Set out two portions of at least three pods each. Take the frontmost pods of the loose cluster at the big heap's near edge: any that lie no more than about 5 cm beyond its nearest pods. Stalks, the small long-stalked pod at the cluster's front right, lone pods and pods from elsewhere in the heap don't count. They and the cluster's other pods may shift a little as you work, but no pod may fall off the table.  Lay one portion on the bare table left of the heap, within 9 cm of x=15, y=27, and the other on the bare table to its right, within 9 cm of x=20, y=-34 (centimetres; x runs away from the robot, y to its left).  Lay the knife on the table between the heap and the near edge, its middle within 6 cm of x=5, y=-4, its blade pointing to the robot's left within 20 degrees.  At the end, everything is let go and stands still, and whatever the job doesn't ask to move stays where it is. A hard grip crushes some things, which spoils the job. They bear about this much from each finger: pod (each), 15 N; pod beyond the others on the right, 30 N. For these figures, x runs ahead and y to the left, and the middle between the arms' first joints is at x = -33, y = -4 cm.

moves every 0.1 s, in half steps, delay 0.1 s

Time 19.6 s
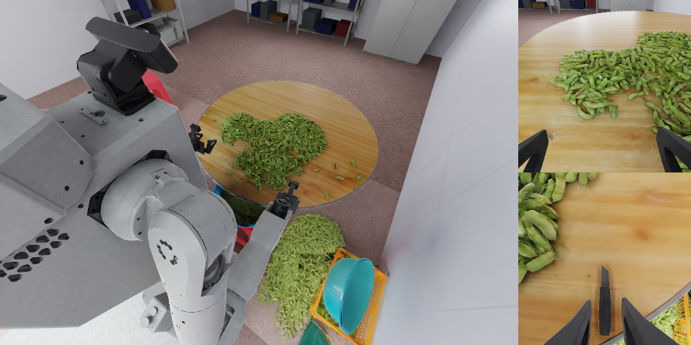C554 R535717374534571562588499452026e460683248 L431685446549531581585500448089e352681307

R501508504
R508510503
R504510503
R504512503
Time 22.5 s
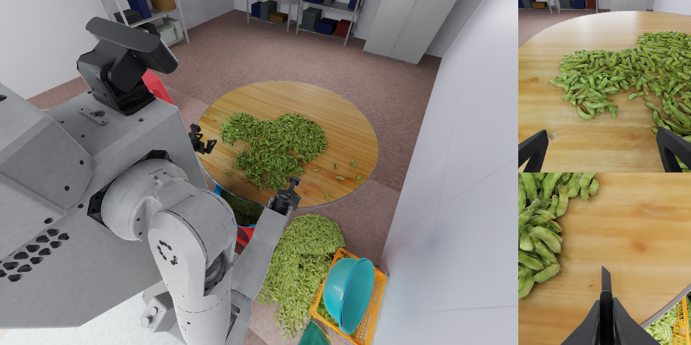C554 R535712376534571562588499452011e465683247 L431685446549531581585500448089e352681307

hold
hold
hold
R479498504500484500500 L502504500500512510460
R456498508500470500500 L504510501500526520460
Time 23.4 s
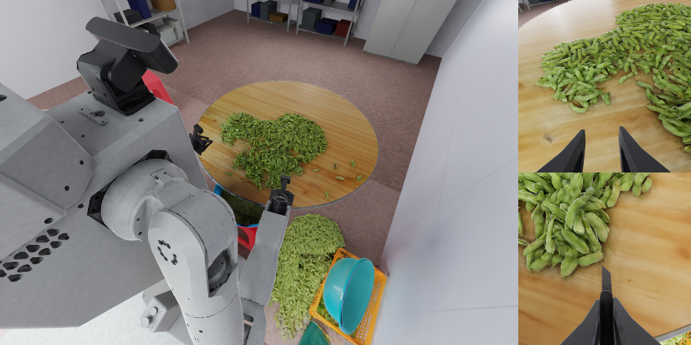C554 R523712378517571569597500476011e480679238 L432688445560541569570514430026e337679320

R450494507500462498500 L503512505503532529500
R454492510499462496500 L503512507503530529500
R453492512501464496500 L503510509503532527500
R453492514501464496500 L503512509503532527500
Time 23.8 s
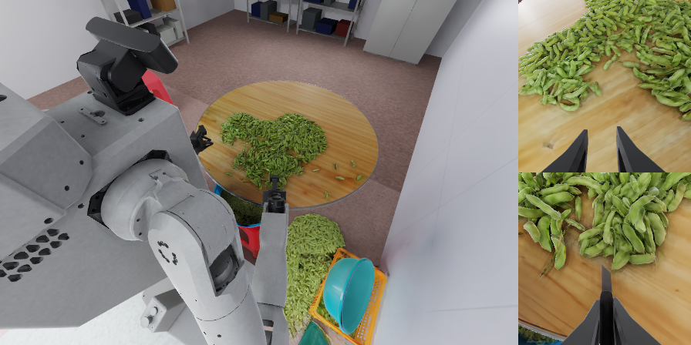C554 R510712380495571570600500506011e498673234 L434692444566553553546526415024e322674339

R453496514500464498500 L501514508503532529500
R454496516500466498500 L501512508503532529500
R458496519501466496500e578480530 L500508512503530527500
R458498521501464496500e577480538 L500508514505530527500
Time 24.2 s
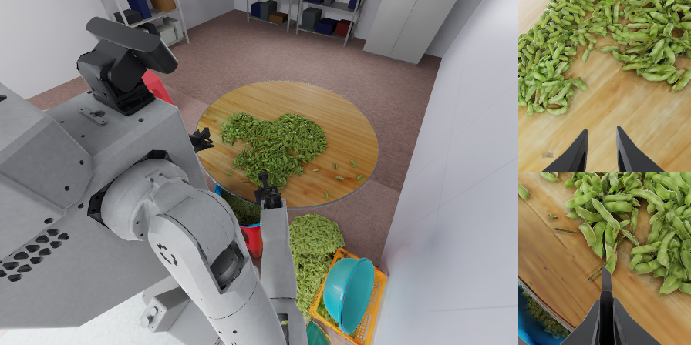C554 R497712383478571567595500532011e511670238 L435695444565566538520533408024e313667357

R460496521500464498500 L502508513505530527500
R467496525503466496500 L502508513503532527500
R461498528503466496500 L499504516503530527500
R455500525502466498500 L498502520506530525500
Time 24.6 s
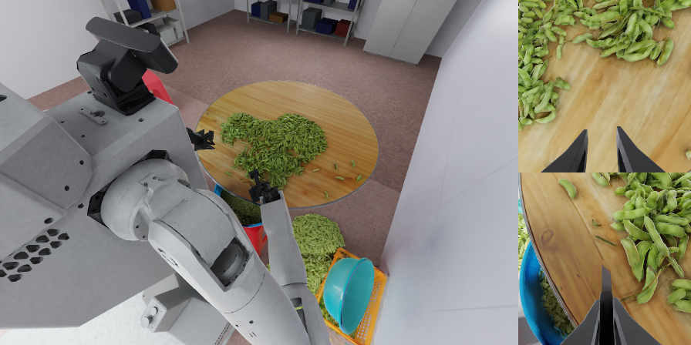C554 R486713385460571558583501556011e522668246 L435699443558578524492534406024e310658375

R461506528502466498500 L501502518506530525500
R461512528502466498500 L503504517506530525500
R471524525503466496500 L505502519506530525500
R476534522502466498500 L504500521506532525500
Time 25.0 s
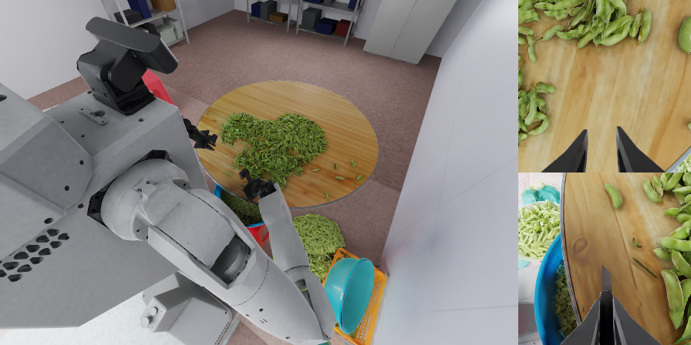C554 R477716388448571548568501573011e527668255 L435702443549586514469532410024e311652389

R493536517502480498500 L504500521506532525500
R504534513 L505502519506532525500
R503520505500502500512 L505502519503534527500
R496508499498500502513 L507500519503534527500
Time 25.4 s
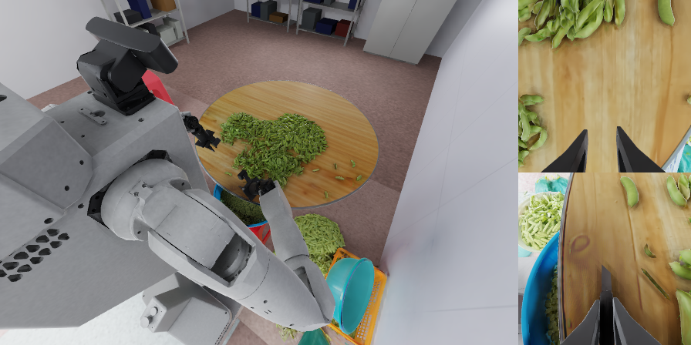C554 R476723391444571542559499580015e528669262 L435706443533594504443523421024e317648401

R496482499500500500508 L509498520506534525500
R496460499 L511496518504532525500
R496448499493500493500 L516496511502530523500
R504446499487500483500 L514498511502530521500
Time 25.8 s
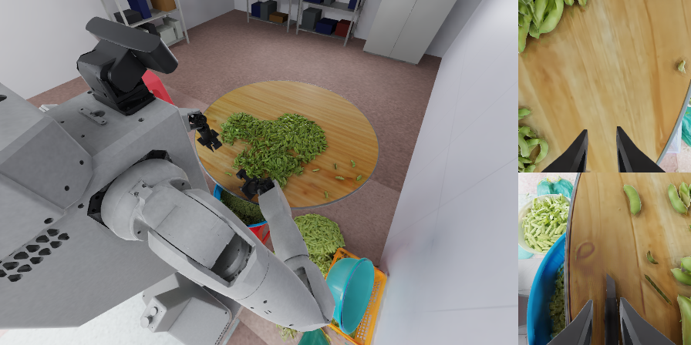C554 R474719390444572541559500580023e529669263 L434707445516599500425512436024e324647408

R512442510488498478500 L513498508502532521500
R515438519490498478500 L510498510502530523500
R527450531488498478500 L511494508504518513500
R536462539488498478500 L513492506e511486520
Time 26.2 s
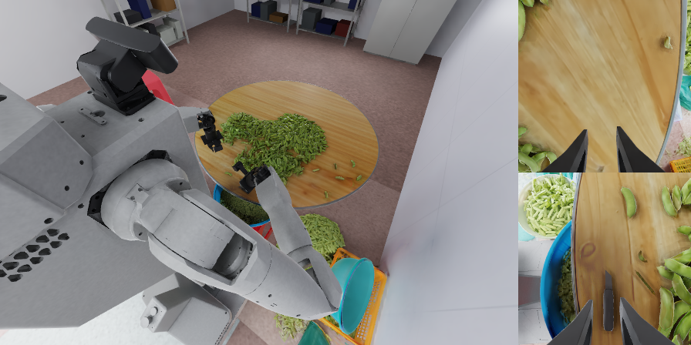C554 R476709391454583532558501581023e535666270 L435708445499600499412499453024e331647414

R543474546488500476500 L506496503e499480516
R546482553488500476500 L497496506
R544488552488498478500 L500492512
R545490555486500477500 L501494508
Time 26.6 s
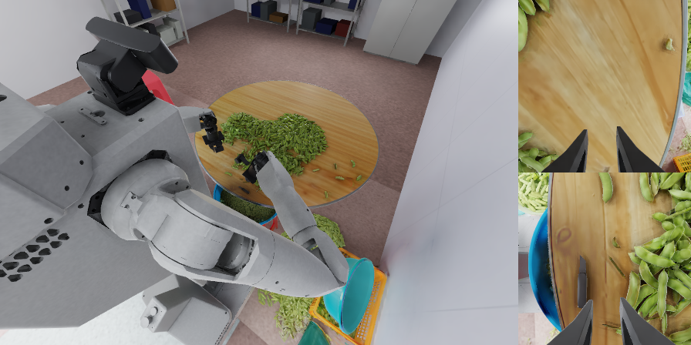C554 R483706397468592522557500582023e540662284 L436708445499600499411499455024e333646416

R547492555486500475500e436550562
R532504548485502479500e440544565 Le498482514
R504516525484500489500e463524548 Le497478516
R504514525490500488500 L497494508
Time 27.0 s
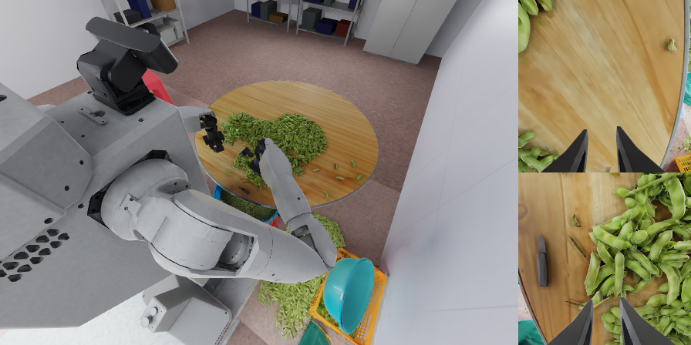C554 R492706405482597513557499582023e535666296 L436709444499600499411499455024e333644417

R513514519491500484500 L501494508
R517512519494502487500 L501504496
R500510512 L499506492
R495512503 L501502496
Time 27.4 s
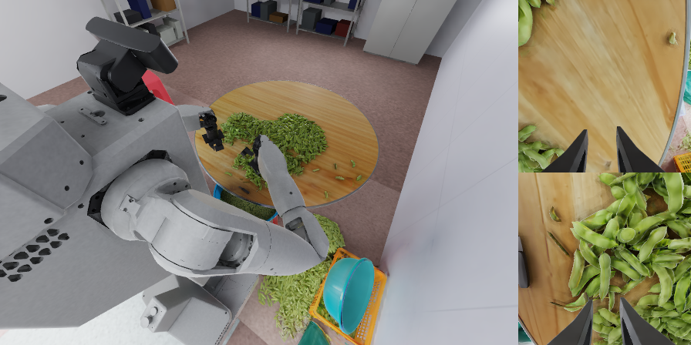C554 R494709409490599508557499582023e532668302 L436708445499600500411499455024e332643418

R498512500 Le498482512
R500512500 Le498480514
R498512498 L497496508
R498512500 L499496504
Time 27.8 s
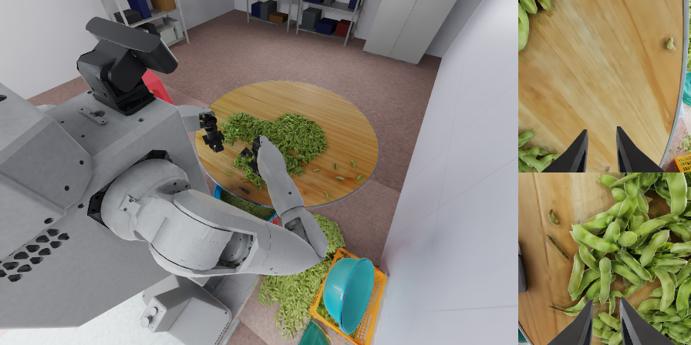C554 R494711409491599508557499582023e531668302 L436708445499600500411499455024e332641419

R498510500 L501504496
R496510499 L499506494
R498508500
R498508500
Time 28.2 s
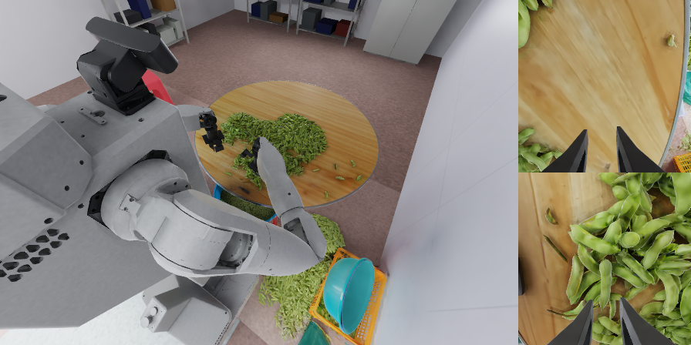C554 R494713409491599508557499582023e530669301 L436708445499600500411499455024e332641420

R498506502 Le500486510
R498504502 Le501488508
L499496506
L501496504
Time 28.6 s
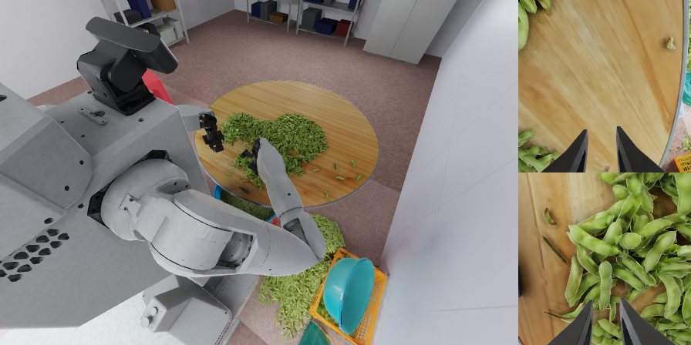C554 R494714409491599507557499582023e530669301 L436708445499600500411499454024e332639420

L499504496
L499506494
hold
hold
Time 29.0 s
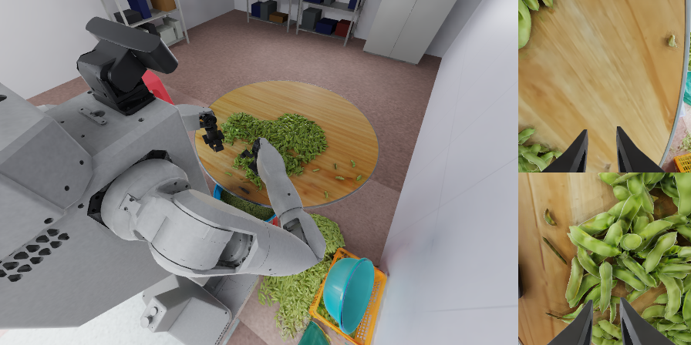C554 R494714409491599507557499582023e530669301 L436708445499600500411499455024e332639420

hold
hold
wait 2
R502508498502504502500
R503516494503508507500
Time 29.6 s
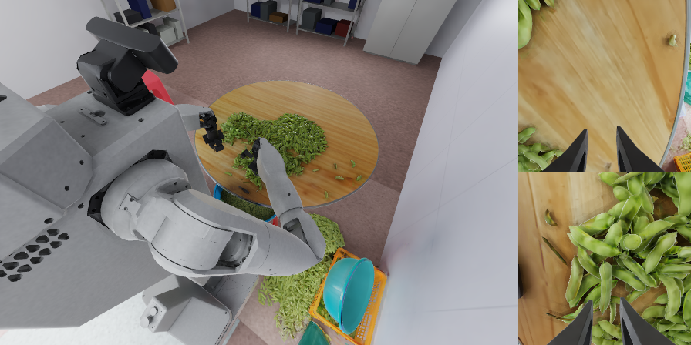C554 R494714409490599509558499582023e529670301 L436708446499600500411499455024e332639420

R501528492501504504500
R497538491
R494532497e471520491
R494524499e471520493
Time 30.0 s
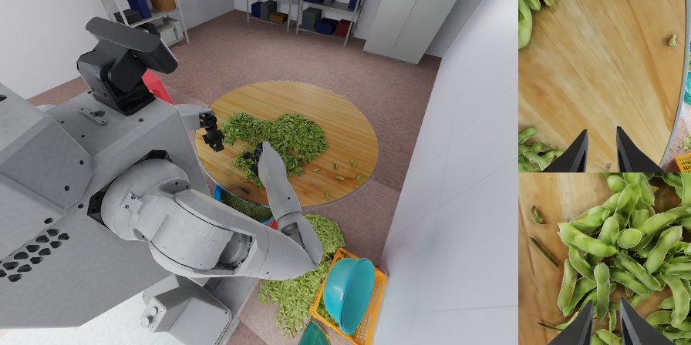C554 R495719409489599510559499581023e527672298 L436708446499600500411499455024e332639421

R492516497
R495512495
R500506498500500500487
R502502500500500500487
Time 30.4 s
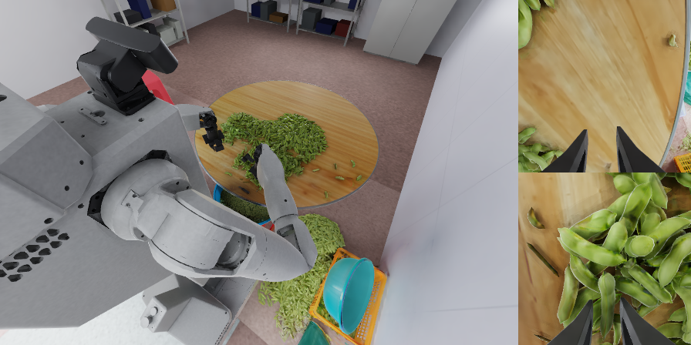C554 R495721408488599510559499581016e523674297 L436708446499600500411499455024e332639421

R502502500500500500494
hold
R500500500
hold
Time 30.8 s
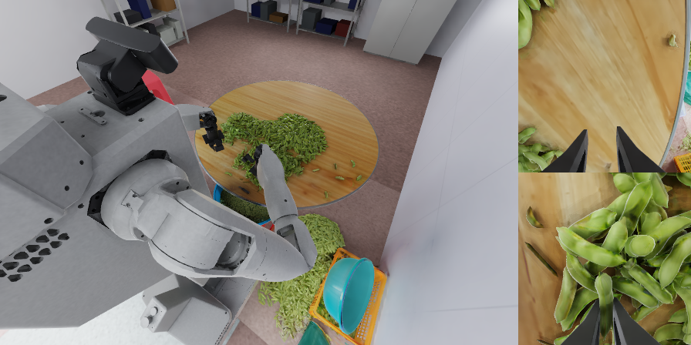C554 R494722408488599509559499581011e523674297 L436708446499600500411499455024e332639421

R500492500
R500484500
R502450500e509494506
R502418500e524484512
R505438507
R511474508
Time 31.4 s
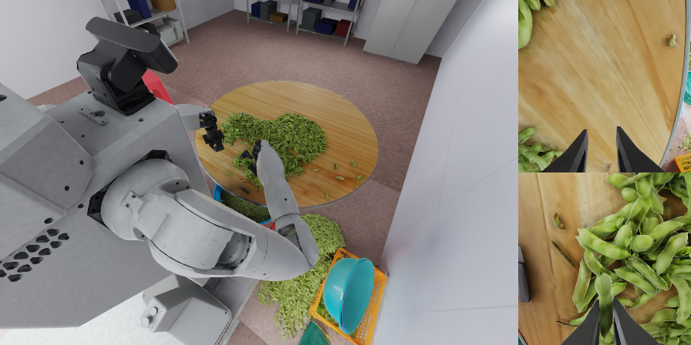C554 R493712408487599509559501581011e524673298 L436708446499600500411499455024e332639421

R508498501
R501506494
R501502496
hold
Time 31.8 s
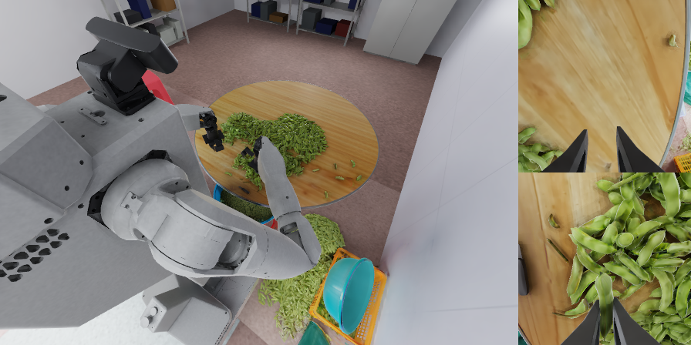C554 R494710409488599510559499581011e526672299 L436708446499600500411499455024e332639421

hold
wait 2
R517500493500494500500 L514498490500514500500
R537500484500486500500 L528498481500528500500
R553500477500482500500 L541496475500536500500
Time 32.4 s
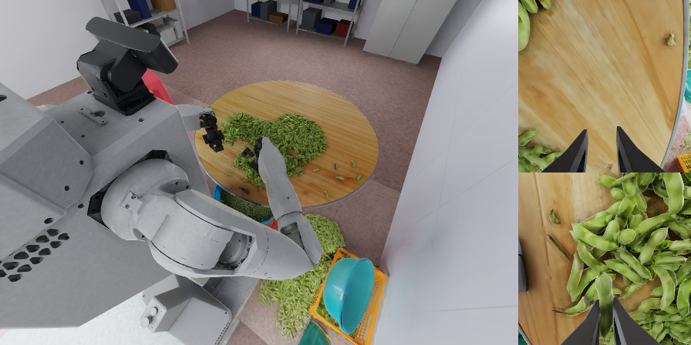C554 R496710408487599509556499583011e527671298 L437708445499600500409499459024e333639421

R557500476500482498500 L552494469498538498500
R553502475500482498500 L555494467498538498500
R551502477498482500500e543470477 L550494468500536498500
R553502477498482500500e549464478 L548494470500536498500e538498517
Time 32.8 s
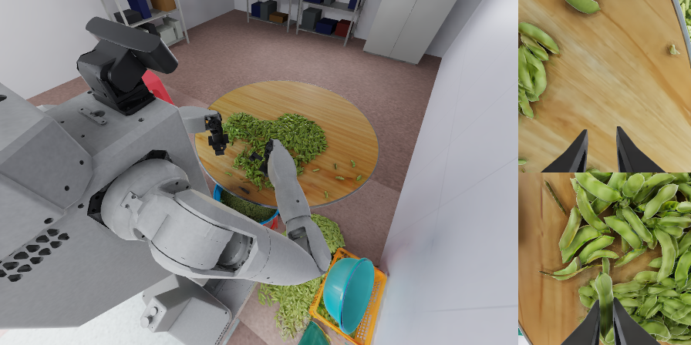C554 R506711402486599507543500590011e534667293 L446708439499600500401499487024e340641423

R561496478500482498500 L548494468500536498500e539496519
R566494483502484498500 L551488475502536498500
R557498478500484500500 L555486475501536496500
R552500479500482500500e544458479 L554490469500538498500
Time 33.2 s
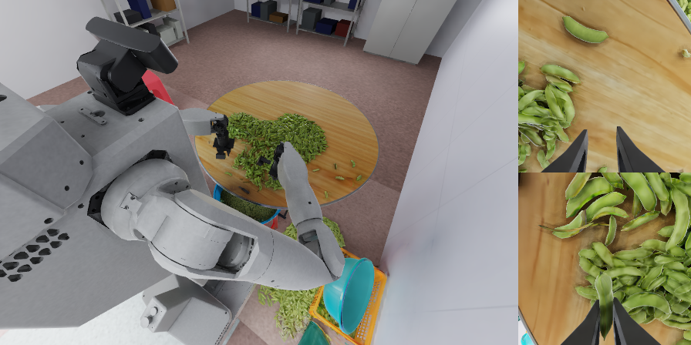C554 R518711398486599505531500595011e541661288 L454707433499600500401499512024e347641426

R552500479500482500500e548454480 L549496466500538500500
R567492479500484498500 L548496468500536500500
R570490484503484496500 L550494470500536498500e546492518
R556496480502482500500 L548492472500536498500e545488520
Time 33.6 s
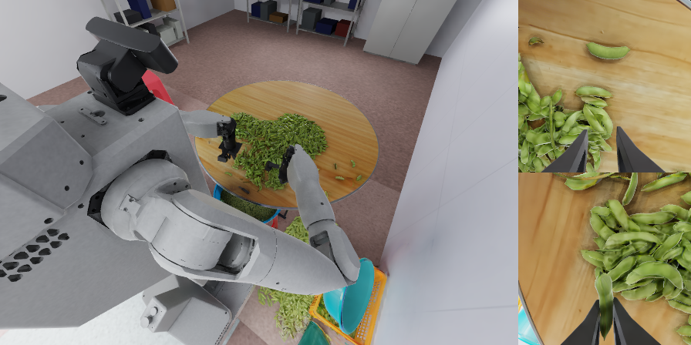C554 R527711394485599503520500598011e547655285 L461707427498600499406499534024e354642427

R551500478500482500500 L549488476500536498500
R552500479500482500500e531462483 L553488477501536496500
R554498479500482500500e533458484 L552494471500536498500
R562492481500484498500 L549500464500538500500
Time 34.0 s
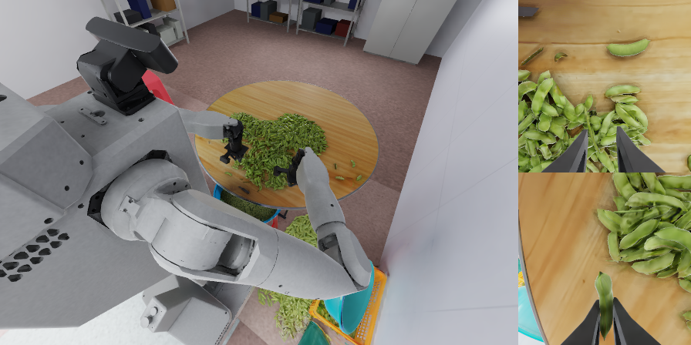C554 R537712388484599500505501600011e552650281 L470706422499600500419499559024e363640431

R564492483502484498500 L549498466500538498500e552486515
R554502481500482500500 L550498468500536498500e554480518
R551510478500482500500 L549494476502536498500
R546520482500484500500 L543504485503536496500
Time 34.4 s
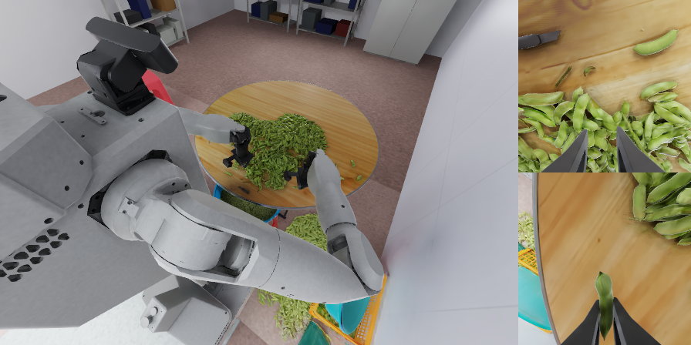C554 R548712385485599499492500600011e556645278 L478707416499600500437499578024e372639432

R542528483500484500500 L532518481500536498500
R531540487500482500500e506492501 L512524488500522502500e525482510
R519548493502482500500e501498506 L505520493500506502500e518476515
R512540500502490500500 L508504503
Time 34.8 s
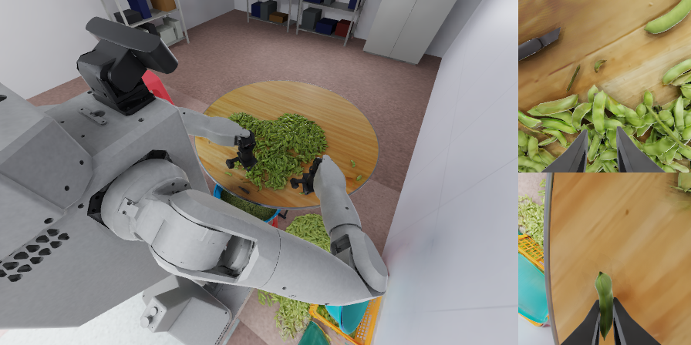C554 R554720381485599496479500598011e556644277 L480713412497600499451500587024e377638433

R506534503 L514494511
R497520504500498502513 L508506499
R491508505500498502513 L503512494e507490505
R493490505500498500507 L503512492e509488508
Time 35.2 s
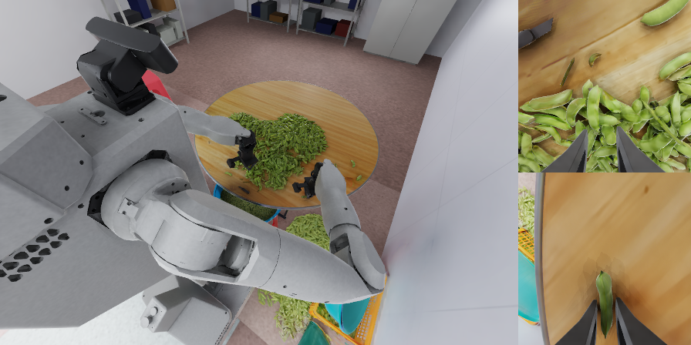C554 R557724381486599497479500598019e556644278 L482712415499600500450499587024e377636434

R496476501 L505506497
R497462504 L511496504
R500460502 L508498499
R506460503 L505502497
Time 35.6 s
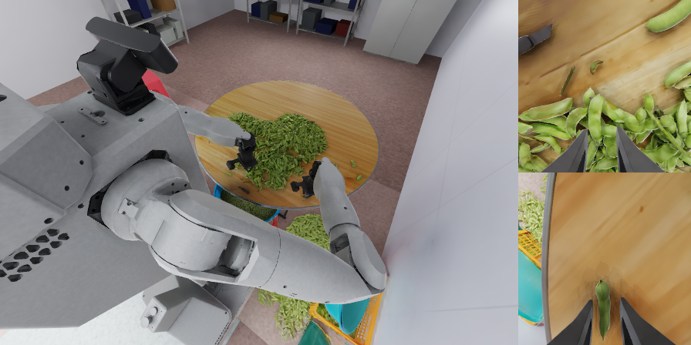C554 R555720381485599496478501597023e557643277 L481714414498600500450499587024e378635435

R504468503 L505502497
R500476502 L505502497
R497480504 L505502495
R499482504 L505502495
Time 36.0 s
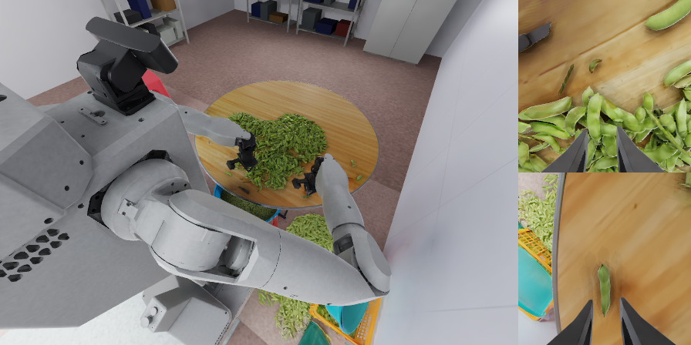C554 R555715381486599496478501597023e558642277 L481714414499600500450499587024e378635435

R501482504 L503502494
R502480502
R500482502
R499488504e510486500
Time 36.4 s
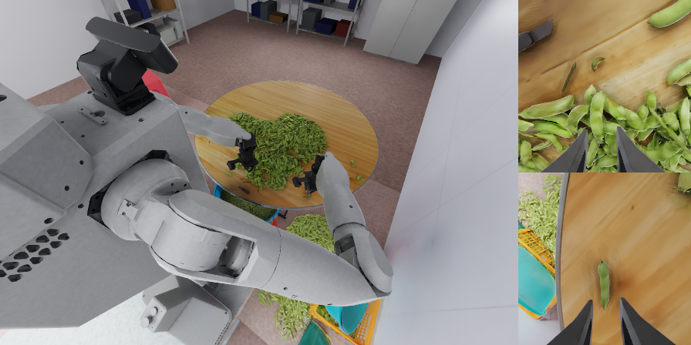C554 R555712381486599496478501597023e558640277 L482714414499600501450499587024e379635435

R499494504e508488501
R503494505
R503494505
R500496502
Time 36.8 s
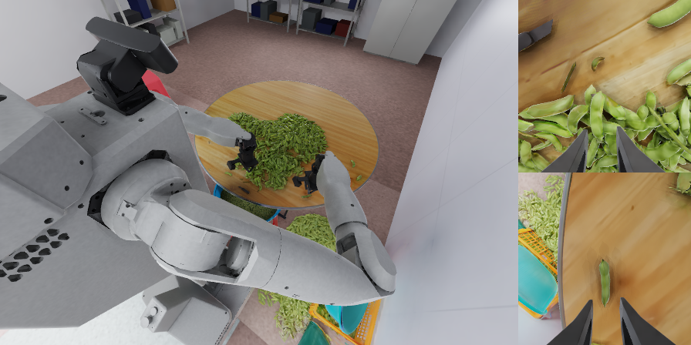C554 R556711381486599496478501598023e559639277 L482714414499600501450499587024e379635435

hold
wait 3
L501508494500502500500
L502514486500506500500
L502524488
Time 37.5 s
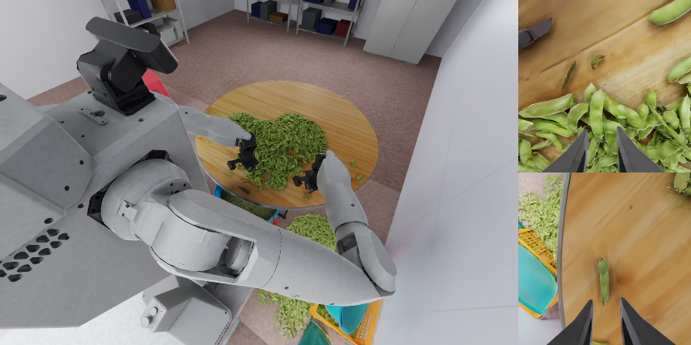C554 R556711381486599496478501598023e559639277 L483714414500600501451499587024e379636435

L498534489
L497534495
L494528497
L496518497
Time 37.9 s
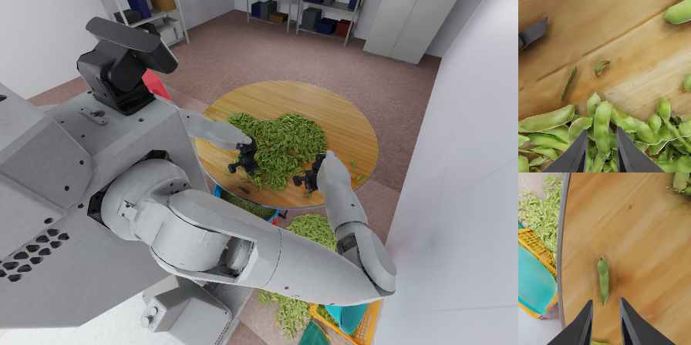C554 R556711381486599496478501598023e559639277 L483719413500600501452499588024e380638433

L498510498
L498506498500500500487
L498504498500500500487
L497504495498500500493
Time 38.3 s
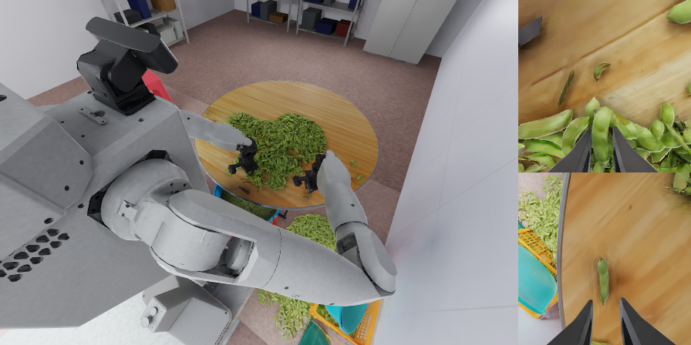C554 R556711381486599496478501598023e559639277 L483721413500600501452499588012e380639433

L498502498
L496502499
L496502499
L498494500
L498486500
L500450500
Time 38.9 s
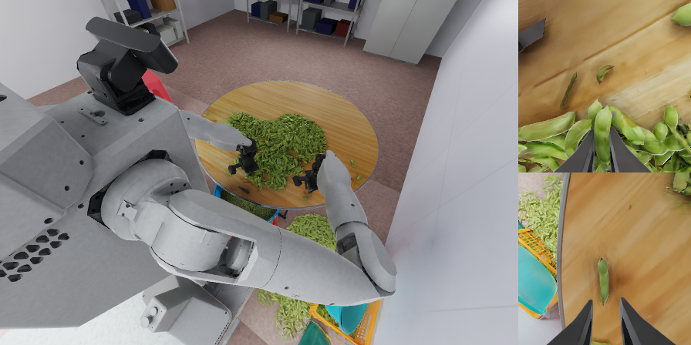C554 R556711381486599496478501598023e559639277 L483721412500600500452500588012e380638433

L500418502
L506434511
L509468520
L500496510
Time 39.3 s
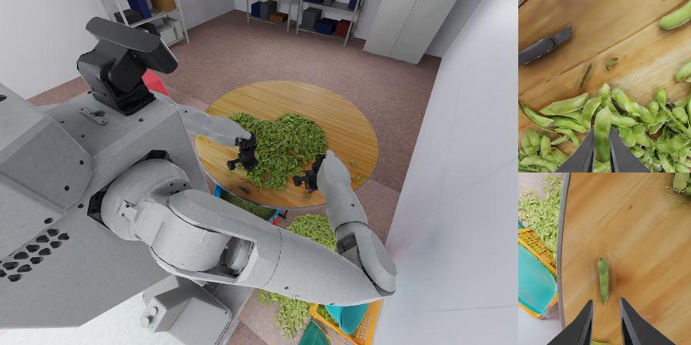C554 R556711381486599496478501598023e559639277 L483710411500600500453501588012e379635435

L492506501
L496502501
L497500504
hold
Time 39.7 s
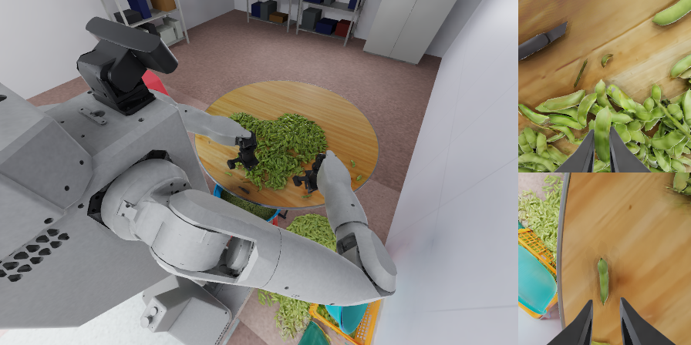C554 R556711381486599496478501598023e559639277 L483710412500600500453500588012e379634435

hold
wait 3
R480500509 L483498513500490500500
R460498517500502498500 L465498524500480500500
R446496521 L449502536502476502500
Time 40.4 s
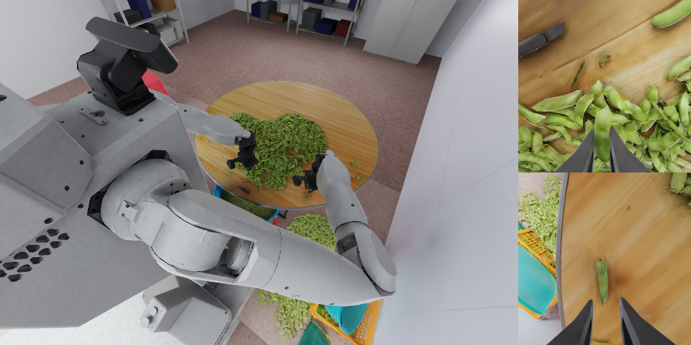C554 R554710382486599496479501598023e559639277 L481710413500600500449500586012e377634436

R437498525502498498500 L445504537502478502500
R439498524503498496500 L446504531500478500500
R443496522 L448500529498478500500
R441498522498500498500 L448502531498478500500
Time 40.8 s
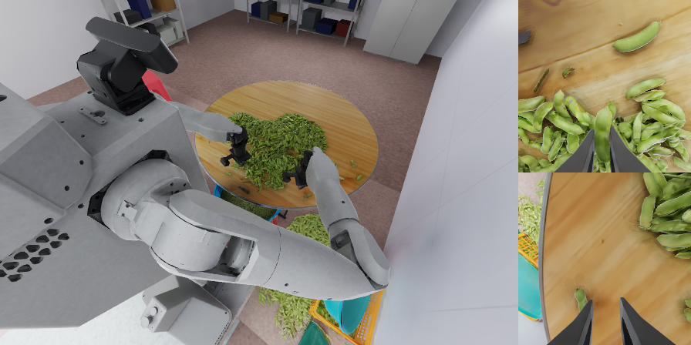C554 R543710386488599498480500598023e558642280 L471710420500600501436499577012e367632436

R441498524501500496500e496506532 L447502533500478500500
R439496526e498504532 L448502531500478502500
R446490527503500496500 L448502529500478502500
R448488529 L450500530500478500500e448500487
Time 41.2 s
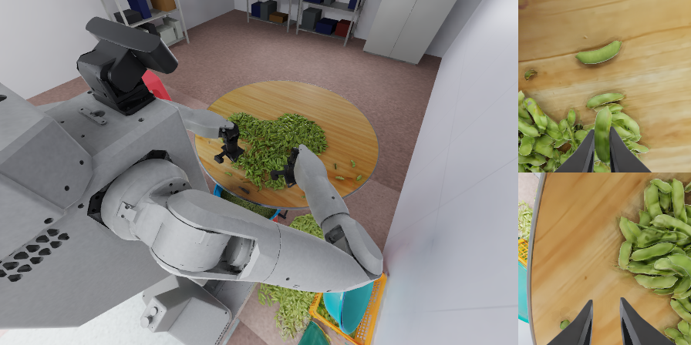C554 R530709391490600498481500598023e556644286 L461710428500600501423499564012e355630435

R443494526501500496500 L448500531500478500500e446500484
R437498523 L444506529498476502500
R437496525501500496500e493504539 L443508526498478502500
R443494526e495500542 L448504529500478500500
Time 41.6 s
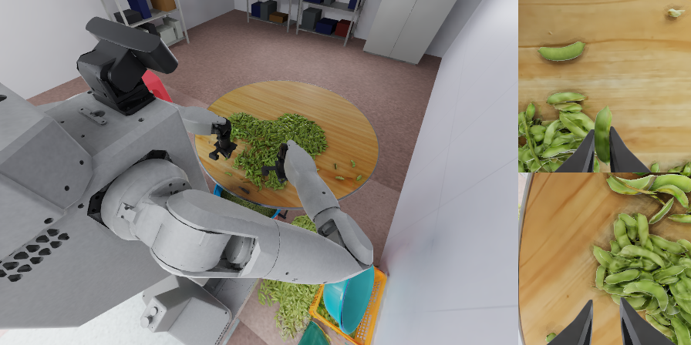C554 R521709395492600498482501598023e554647292 L452710433499600501415499553012e347629433

R448488529 L450500532500478500500
R448488531503500496500 L450500532498478500500
R443494526503500496500 L448502529498478500500
R437498521501500496500e490500545 L448502531500476500500
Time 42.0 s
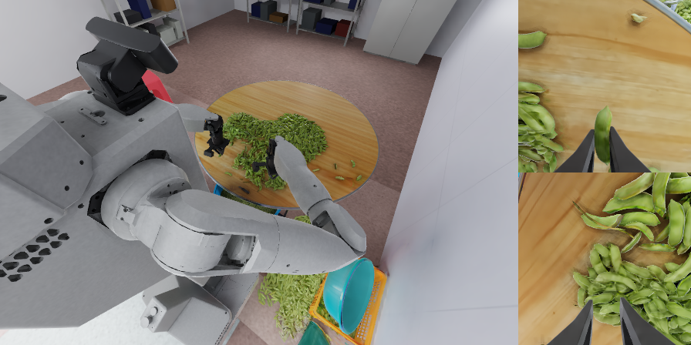C554 R511707400495600499483500599023e552648299 L442710440500600500408500539012e338626431

R439496522e494494548 L448502531500476502500
R446490529503500496500 L448502529500478502500
R447486535 L450502532500478500500
R442496528503500496500 L450508532500478500500e463496481
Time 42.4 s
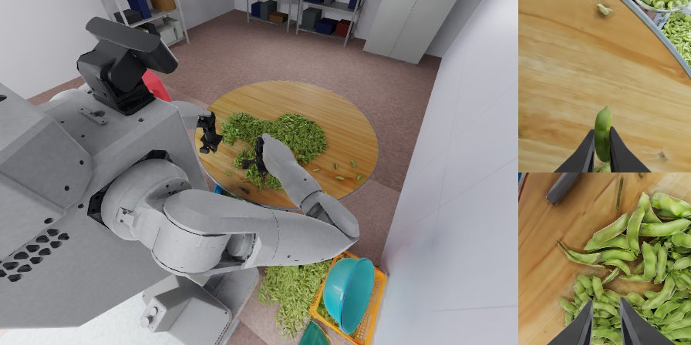C554 R499706405498600500484499599023e549648309 L432710447500600500402500522012e330623428

R437502521e485496552 L447514533500478500500e465498480
R448516517501498496500e490492547 L449530523498478502500
R470520521 L452540518498476502500
R491516519 L469548515500476500500
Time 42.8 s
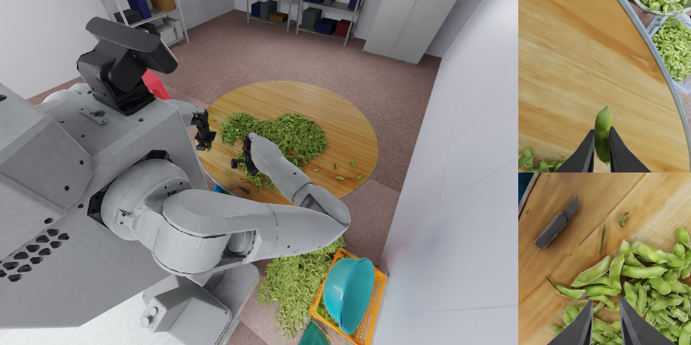C554 R488709407499600500482500598023e547649315 L424712453500600501400500508012e325623426

R495518503 L480554509498478500500
R500516498e505490509 L490552500498488502500
R500516498e508486510 L499546494
R502510500 L510526492498502500512
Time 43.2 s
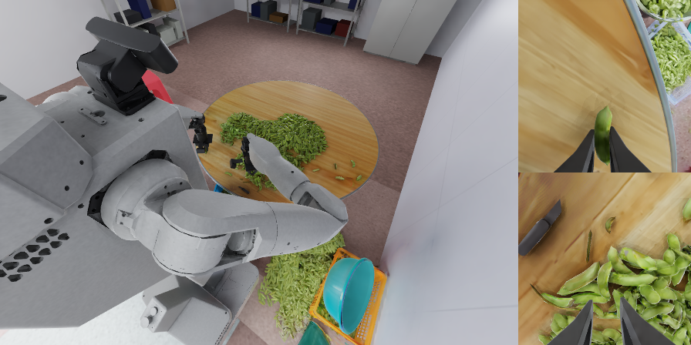C554 R486713408499600500482500598023e546649318 L418722456499600501400499495012e324625424

R509502508 L511510494498502498512
R506506503 L507490497500502498508
R502510500 L504476499
R502510500e505490507 L504462499
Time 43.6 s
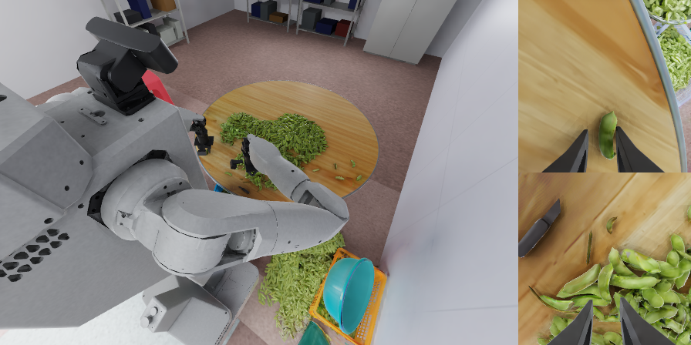C554 R487713409500600501483499598023e546648318 L420723454499600500400499496023e325626424

R500506500e506488509 L500460500
L501460506
R505496507 L501468506
R504500503 L502474502
